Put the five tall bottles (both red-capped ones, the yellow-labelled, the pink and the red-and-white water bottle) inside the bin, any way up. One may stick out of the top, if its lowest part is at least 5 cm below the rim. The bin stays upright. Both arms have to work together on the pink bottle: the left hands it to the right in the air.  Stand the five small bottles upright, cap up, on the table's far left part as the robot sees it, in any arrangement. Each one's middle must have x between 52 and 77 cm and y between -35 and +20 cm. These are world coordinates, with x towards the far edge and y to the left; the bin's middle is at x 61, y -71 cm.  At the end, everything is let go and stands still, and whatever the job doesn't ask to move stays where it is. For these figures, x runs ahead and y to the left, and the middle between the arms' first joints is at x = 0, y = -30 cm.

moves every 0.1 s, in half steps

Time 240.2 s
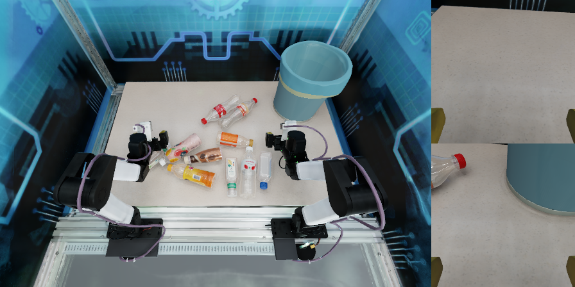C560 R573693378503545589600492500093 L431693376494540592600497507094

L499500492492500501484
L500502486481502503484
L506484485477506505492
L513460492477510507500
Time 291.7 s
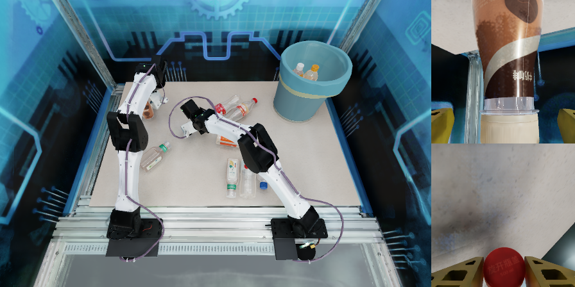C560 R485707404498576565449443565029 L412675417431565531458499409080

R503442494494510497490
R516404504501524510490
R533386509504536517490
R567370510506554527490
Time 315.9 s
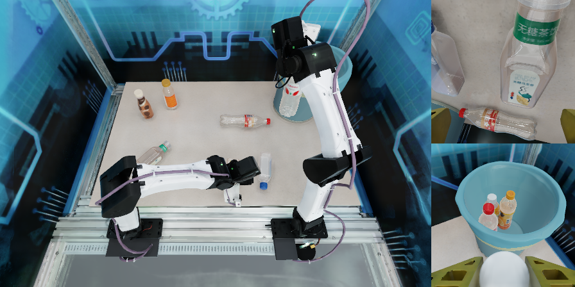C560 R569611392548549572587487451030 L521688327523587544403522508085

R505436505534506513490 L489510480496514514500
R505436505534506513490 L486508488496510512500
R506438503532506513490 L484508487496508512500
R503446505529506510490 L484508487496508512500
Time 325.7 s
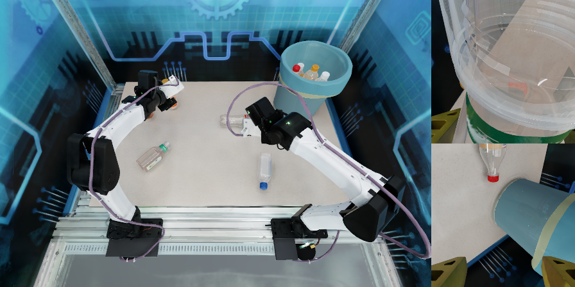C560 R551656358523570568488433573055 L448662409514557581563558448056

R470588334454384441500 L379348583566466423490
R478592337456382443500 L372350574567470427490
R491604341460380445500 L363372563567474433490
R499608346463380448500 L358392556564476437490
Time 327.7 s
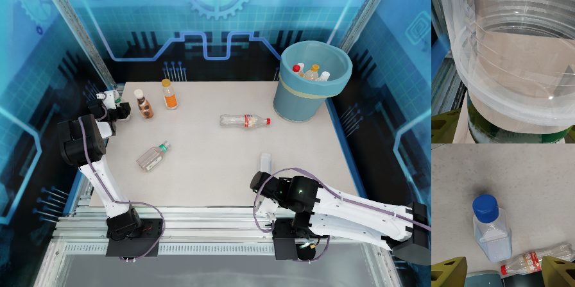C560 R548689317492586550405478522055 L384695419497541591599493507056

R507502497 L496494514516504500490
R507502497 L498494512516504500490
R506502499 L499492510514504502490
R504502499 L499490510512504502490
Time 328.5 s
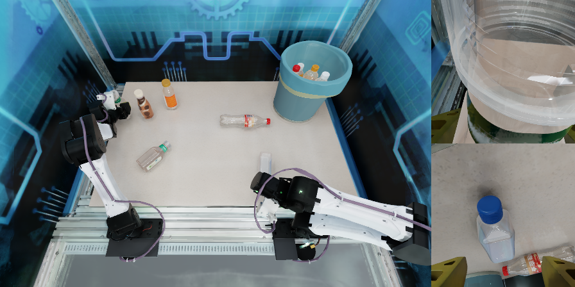C560 R549689316493587549405480522055 L384696420499535594600492504056

L498492502
L498494502
L498494502
L498494500
L498496500
L498496500
L500496500
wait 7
R498500500500500500507 L500496500500500500530
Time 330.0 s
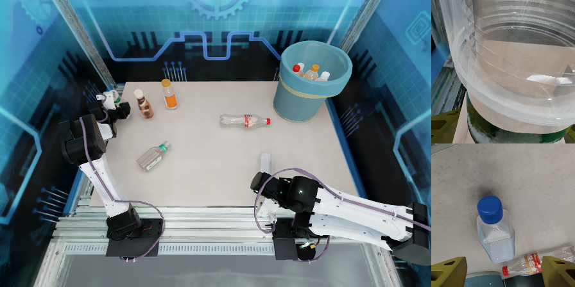C560 R549689316493587549405480522055 L384695420499534594600492504056

R498500500500500500507 L500498500500500500530
L500496502500500500526
hold
hold
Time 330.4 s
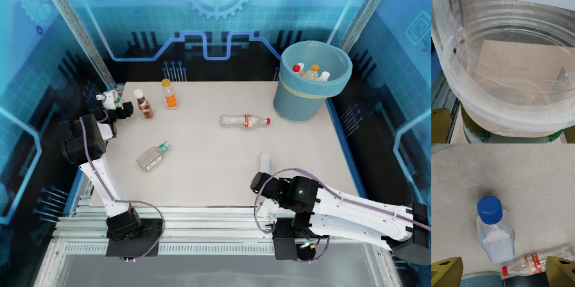C560 R549689316493587549405480522062 L384695420498534594600492504085

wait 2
R488512512503500507500 L501492492
R476522525508498513500 L503488482
R481550532509500509500 L503472454494500501500
R482566540507502505500 L500450429493500503500
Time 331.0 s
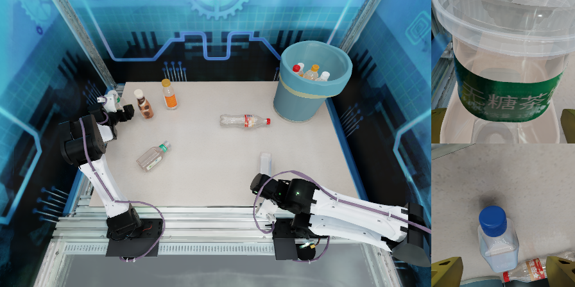C560 R549696317493587549404480522062 L385697416499537593600491505085

R489562535503502496500 L497424425491496509500
R494556529496504489500 L498418429486494514500
R492540525494504487500 L518454434469496516500
R495534519492504487500 L535498430451498517500
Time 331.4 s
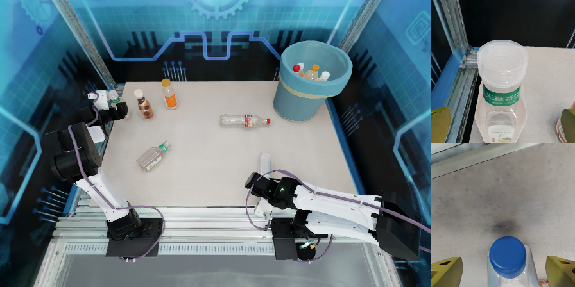C560 R551706319505590544403493525062 L385681407495539592600499506085

R495524518494502489500 L572542410430506522500
R493516517495502491500 L607566391413516526500
R489506517 L631566364407528529500
R487500518500502500500 L633560342402536532500
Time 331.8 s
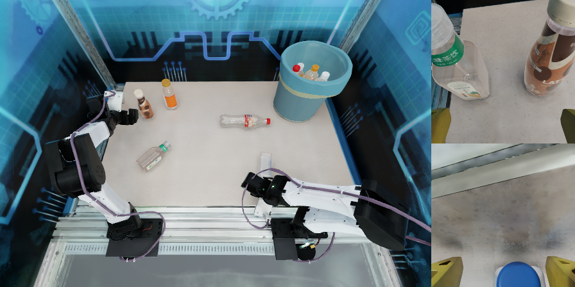C560 R553711319512591540403502526062 L402683395499565576599511492085

R485494520 L621550322406542535500
R485492518 L611542310408546537500
R483490518 L601526313418550536500
R484488516503502505500 L589512319426552536500
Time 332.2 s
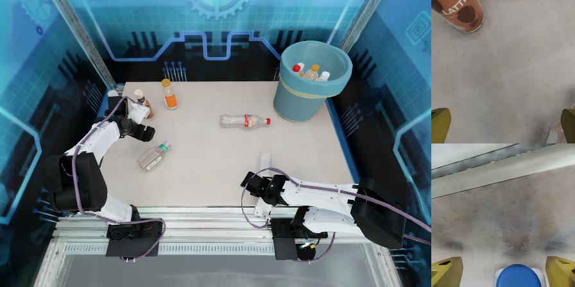C560 R553711319513591540404502526062 L423687373503588548590518461085

R484488516 L569504350443546530500
R485490516 L550500380456538524500
R490492513 L524508421469524518500
R495496507 L508518447478514513500
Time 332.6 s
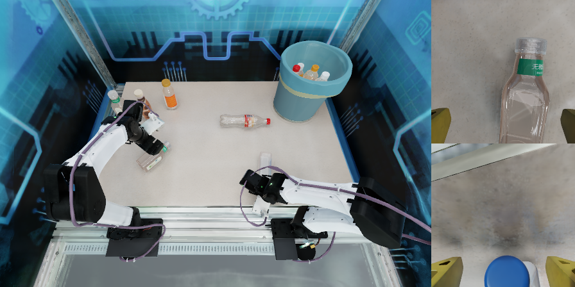C560 R551710321512591540404501527062 L433687360504594533579517442085

R497498504 L495516463484506510500
L493514467486502510500
L493514467487502508500
L493512469487502508500
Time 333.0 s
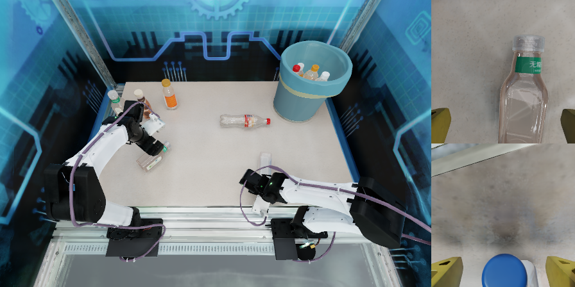C560 R551710321512591541404500527062 L433687360503595532578517440085

L494512469487502508500
L494512469487500508500
L494512471487500506500
L496508475489500504500
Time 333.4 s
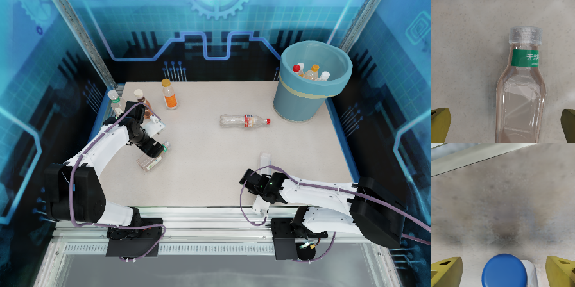C560 R551710321512591541404500527062 L433688358501596529578517439085

L496504483493500503500
L497502492
hold
hold
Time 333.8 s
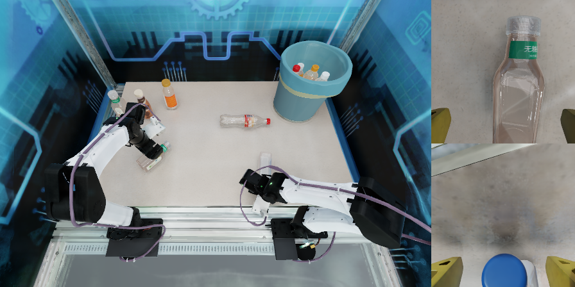C560 R551710321512591541404500527062 L432689356500596527577517439085

L502496502
L502496502
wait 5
R500500500500500500460
R500500500500500500460
R500500500500500500460
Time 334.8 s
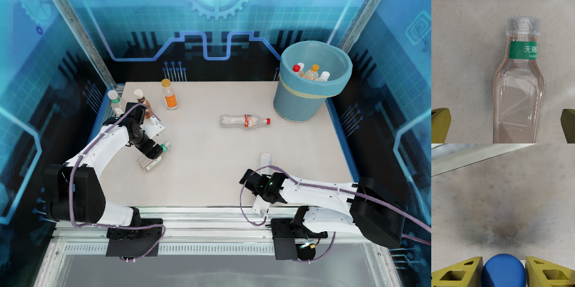C560 R551710321512591541404500527030 L432689356500596527577517439085

R500500500500500500470
R500500500500500500470
R500500500500500500470
R507492493497500495490 L502518498492502501500
R516482486495502493490 L505538497486504502500
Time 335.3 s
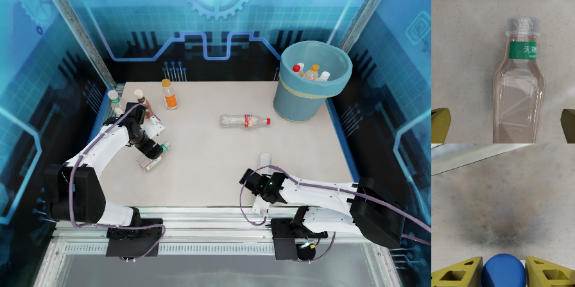C560 R550710321511591540404500527030 L433689356500596527577517439085

R512458488497506495490 L507574495471504502500
R508438487498512500490 L505608493457504504500
R482420512504526515490 L503610494457502504500
R461412531508540527490 L502590500465502503500
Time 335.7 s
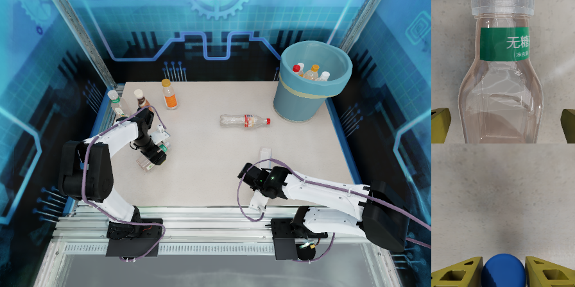C560 R546699324508590542406493533030 L433705353499600505576505435085

R441412560510558542490 L502550512482502501500
R429414583510572552490 L502532516490500501500
R424424602508580558490 L502518514
R421428612509582562490 L502514512
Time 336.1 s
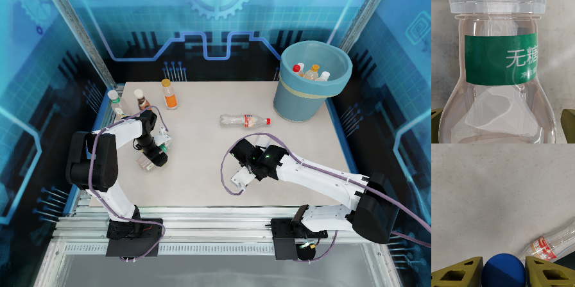C560 R534684339500588547426468560030 L433709353498600499576501435085

R421432622506582568490 L502510512
R418434631510582572490 L502508512
R418434642509580576490 L502508512
R416436645510576580490 L502508512
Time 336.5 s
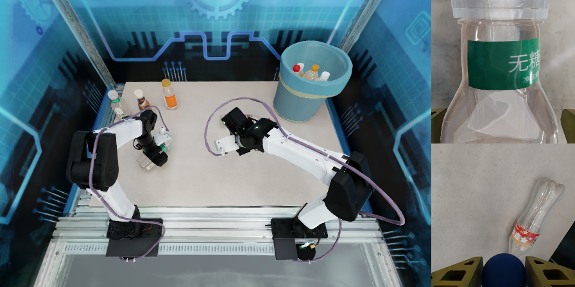C560 R524676358495585552462450578030 L433709354498600499576501435085

R419438650510574584490 L501508508
R421440654509572588490 L499506504
R422440660509568592490
R423442665510566597490
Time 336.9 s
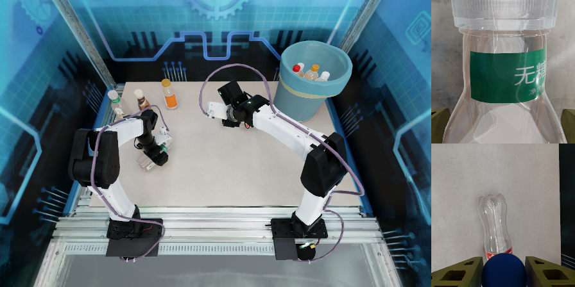C560 R513667386483578560519443580030 L433710354498600498576500435085

R429450665508562598490
R433456664508558598490
R447470642507546586490
R456478619507536574490
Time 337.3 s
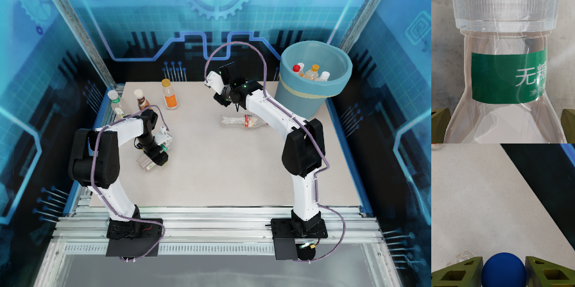C560 R506665410473568568561457567030 L433710354498600498576500435085

R464484592505528561490
R466480582508522556490
R470480578508520554490
R472484579509520552490
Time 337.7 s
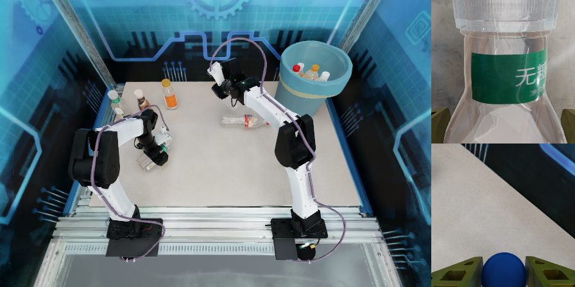C560 R504666420469563571575470559030 L433710354498600498576500435085

R476486581508520554490
R478488580508518554490
R482490578510516554490
R484486579512516554490
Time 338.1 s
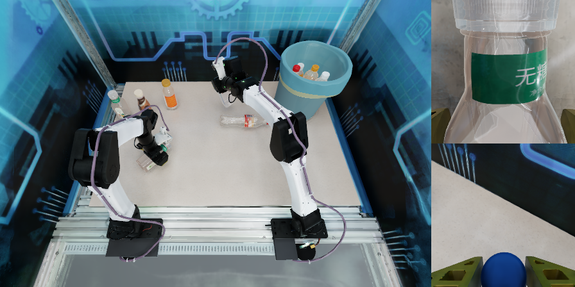C560 R503669432464555575586489549030 L433710354498600498576500435085

R487488577514516553490
R489488577514514553490
R489502563514510542490
R492512551513506534490
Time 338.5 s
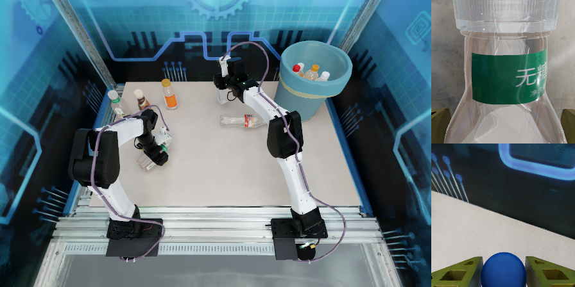C560 R504673441462548579591503542030 L433710355498600498576501435085

R491516531511504522490
R487518518510500514490
R486512510508500511490
R487512506507498509490
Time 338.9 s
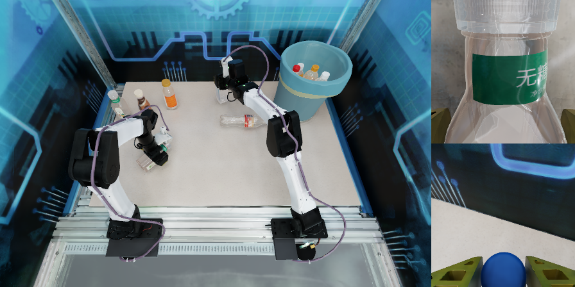C560 R505675443461545580591506541030 L433710355498600499576501435085

R487510506505498509490
R487506506505498509490
R487506506505500507490
R489506506505500507490
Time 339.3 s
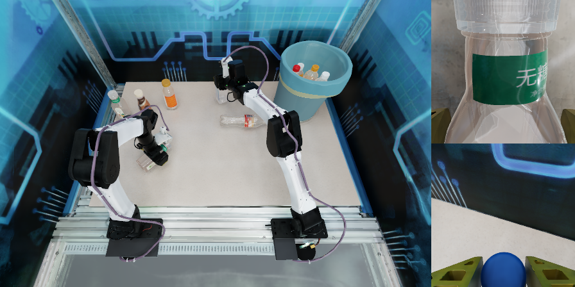C560 R505675443460545580591507541030 L433710355498600499576501435085

R489506506505500507490
R491508505503500505490
R492504503
R494498501
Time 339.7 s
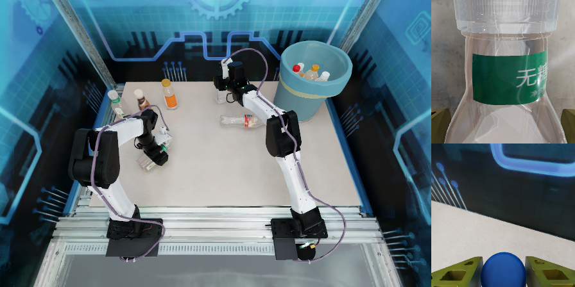C560 R504676444460543581591508541030 L433710355498600499576501435085

R496494499
R498494500
hold
hold
hold
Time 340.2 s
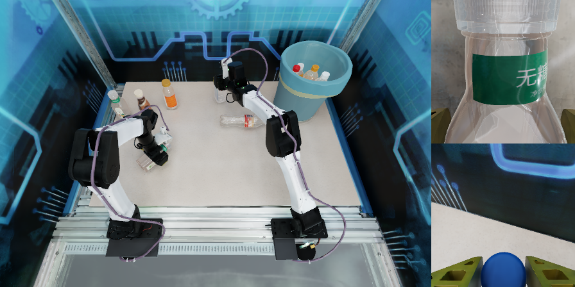C560 R504676445460542581591509541030 L433710355498600499576501435085

R500498498500500500529 L500500500500500500460
R500498498500500500529 L500500500500500500460
R500498498500500500525 L500500500500500500460
L500500500500500500460
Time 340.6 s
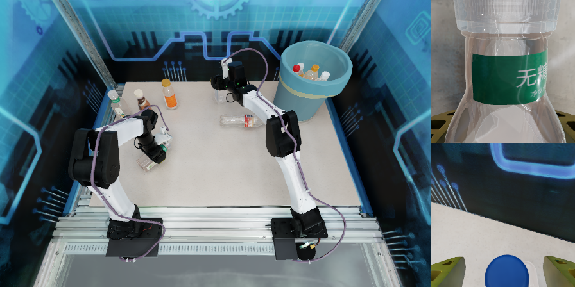C560 R504676445460542581591509541058 L433710355498600499576501435056

L500500500500500500460
L500500500500500500460
hold
R503486494 L501490494496500499490
